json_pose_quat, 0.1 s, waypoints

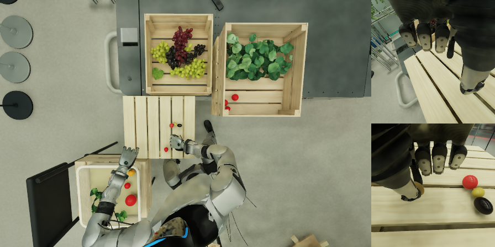R 121 -13 135, -21 17 -96, 69 73 -2, 13, tips -22 79 138, -23 108 142, -20 81 88, -31 82 80, -48 89 77. L 213 188 253, -7 10 -99, 58 -80 -12, 54, tips 3 59 144, 2 129 144, 11 84 89, 24 88 82, 39 94 78. Camera 252 -172 987, -8 6 -99, -56 -83 0
{"right": {"position": [0.121, -0.013, 0.135], "rotation": [0.130, -0.368, -0.920, -0.042], "gripper": 0.013, "thumb": [-0.022, 0.079, 0.138], "index": [-0.023, 0.108, 0.142], "middle": [-0.020, 0.081, 0.088], "ring": [-0.031, 0.082, 0.080], "little": [-0.048, 0.089, 0.077]}, "left": {"position": [0.213, 0.188, 0.253], "rotation": [0.057, -0.949, -0.309, 0.018], "gripper": 0.054, "thumb": [0.003, 0.059, 0.144], "index": [0.002, 0.129, 0.144], "middle": [0.011, 0.084, 0.089], "ring": [0.024, 0.088, 0.082], "little": [0.039, 0.094, 0.078]}}

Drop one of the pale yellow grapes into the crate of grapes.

{"right": {"position": [0.120, -0.003, 0.169], "rotation": [0.129, -0.359, -0.923, -0.047], "gripper": 0.000}, "left": {"position": [0.212, 0.188, 0.253], "rotation": [0.050, -0.950, -0.309, 0.018], "gripper": 0.057, "thumb": [0.003, 0.060, 0.144]}}
